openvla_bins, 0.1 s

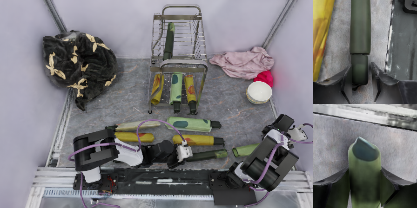R 558 204 954, 62 33 71, 15 84 -52, 40. L 124 264 938, 85 16 50, 14 85 -51, 29. Camera 962, -2 -51 -86

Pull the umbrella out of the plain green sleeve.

128 128 128 128 128 128 0 128 128 128 128 129 128 0
